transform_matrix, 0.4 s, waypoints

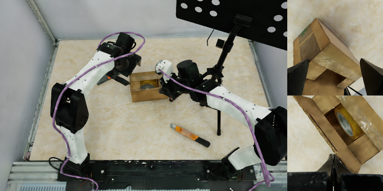R 308 -30 153, 41 72 -57, 86 -50 -2, 0. L 407 96 145, 39 -5 -92, 79 -49 37, 87. Camera -158 16 950, 48 3 -87, 0 -100 -3
right matrix: 0.299 0.863 0.406 0.308 0.483 -0.504 0.716 -0.030 0.823 -0.018 -0.568 0.153; gripper: 0.000
left matrix: 0.472 0.789 0.393 0.407 0.868 -0.494 -0.052 0.096 0.153 0.365 -0.918 0.145; gripper: 0.087

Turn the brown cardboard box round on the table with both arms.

right matrix: 0.247 0.871 0.424 0.344 0.430 -0.491 0.758 0.000 0.868 -0.005 -0.496 0.159
left matrix: 0.375 0.831 0.411 0.406 0.923 -0.378 -0.076 0.081 0.092 0.407 -0.909 0.177; gripper: 0.088
